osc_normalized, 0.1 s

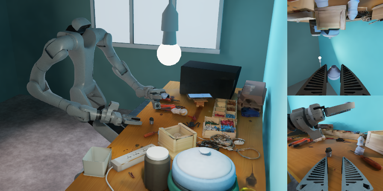R 386 -31 38, 79 55 -26, 57 -82 0, 45. L 538 2 208, 60 -76 25, 78 62 1, 41. Camera 1074 -1590 828, -36 87 -34, 92 39 0

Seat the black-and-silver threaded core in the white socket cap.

[0.027, 0.036, -0.001, 0.009, 0.004, 0.134, 0.24, 0.000, 0.000, 0.000, 0.000, 0.000, 0.000, 0.56]
